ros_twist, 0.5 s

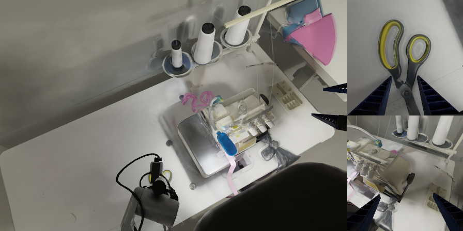R 242 -512 272, 70 40 -59, 49 -87 -1, 103. L 257 53 15, 23 -12 -97, -47 -88 0, 51. Camera 161 42 924, 35 -18 -92, -45 -89 0

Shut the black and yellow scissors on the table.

right_twist: {linear: {x: 0.000, y: 0.000, z: 0.000}, angular: {x: 0.00, y: 0.00, z: 0.00}}
right_gripper: {position: 0.103}
left_twist: {linear: {x: -0.001, y: 0.002, z: 0.024}, angular: {x: 0.01, y: 0.00, z: -0.01}}
left_gripper: {position: 0.010}
